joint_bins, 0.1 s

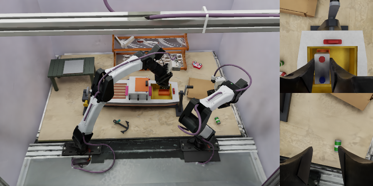R joints -52 55 46 -63 -36 -59, 168 -396 133, 61 17 -78, 23 -97 -3, 53. L joints -50 126 123 -49 29 32, 295 -154 177, -4 -72 -70, -100 5 0, 28. Camera -638 29 1172, 66 -2 -75, -4 -100 0

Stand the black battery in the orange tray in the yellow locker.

130 135 126 134 137 130 152 128 128 128 128 128 128 0
